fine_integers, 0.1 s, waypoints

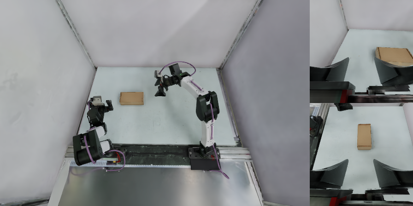R 400 9 173, -3 90 -44, 100 3 -1, 88. L 323 379 131, 99 10 -9, 10 -99 0, 88. Camera -179 2 985, 50 2 -87, 1 -100 -1
40007,942,17319,-15136,-15548,-9330,8789,32323,37901,13123,-22721,-1185,-20698,8788

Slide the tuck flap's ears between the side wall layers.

40041,790,16813,-15300,-15491,-9234,8838,32323,37900,13122,-22742,-1197,-20781,8840
